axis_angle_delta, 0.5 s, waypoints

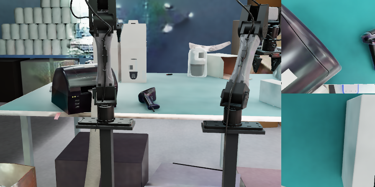R 377 -426 170, 14 6 -99, 39 -92 0, 93. L 277 273 307, 45 -2 -89, -1 -100 2, 94. Camera -1106 -31 369, 97 11 -21, 12 -99 -1

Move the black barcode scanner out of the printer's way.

right position: -2.2 15.0 -1.7; rotation: 0.16 0.55 -0.82 3.5; gripper: 8.9
left position: 0.0 0.0 0.0; rotation: 0.26 -0.96 -0.07 0.1
